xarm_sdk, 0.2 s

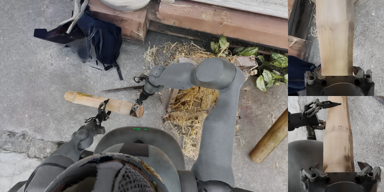R 303 57 215, -48 40 -78, 71 -34 -62, 96. L 331 222 146, 77 -23 -60, -63 -16 -76, 77. Camera 134 -21 1239, 24 2 -97, 10 -99 0
right.set_servo_cartesian([303.0, 56.5, 215.2, -141.4, -7.0, 58.9])
right.set_gripper_position(844)
left.set_servo_cartesian([331.5, 222.2, 145.6, -128.3, -15.2, -94.6])
left.set_gripper_position(676)

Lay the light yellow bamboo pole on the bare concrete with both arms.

right.set_servo_cartesian([304.2, 30.7, 241.8, -141.5, -7.0, 58.7])
right.set_gripper_position(850)
left.set_servo_cartesian([331.9, 216.8, 132.7, -131.3, -13.3, -94.4])
left.set_gripper_position(317)
